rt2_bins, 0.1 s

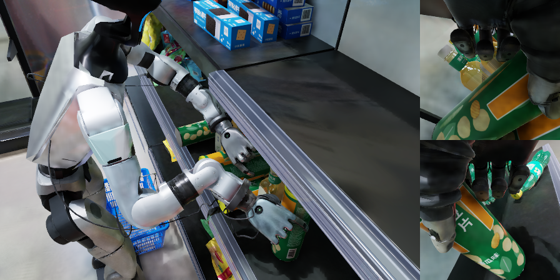R 343 -271 133, 69 28 -67, -37 93 1, 61, tips -12 -56 143, -11 -143 140, 8 -81 91, 21 -85 88, 33 -90 77. L 330 -55 111, 64 10 -76, 12 -99 -2, 62, tips -44 77 112, -36 161 108, -15 99 72, 1 101 74, 16 98 65. Camera 59 -638 710, 21 75 -63, 96 -27 0

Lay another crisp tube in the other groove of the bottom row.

0 128 129 136 124 128 132 99 128 128 128 128 128 128 128 128 128 128 128 128 128 128 128 123 128 136 128 128 128 0 128 128 128 128 128 128 128 128 128 128 128 128 128 128 128
